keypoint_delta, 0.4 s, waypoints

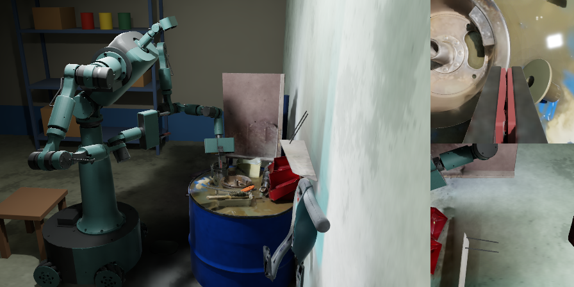R -211 505 1636, 65 0 76, -2 -100 1, 85. L 28 800 1853, 5 91 -42, -99 0 -12, 0. Camera 910, 0 34 94, 100 0 0

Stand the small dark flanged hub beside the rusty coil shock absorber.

R500500500500505500500496500 L424524519535474447610460498
